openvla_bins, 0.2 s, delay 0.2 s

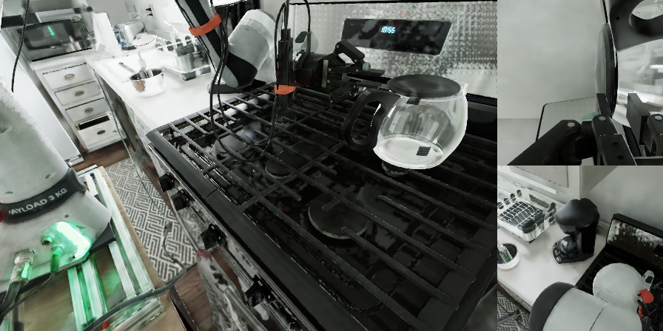R 252 -173 485, 73 35 -59, 11 79 60, 21. Camera 361, -12 -79 -61

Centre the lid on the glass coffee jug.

128 128 129 128 128 129 24
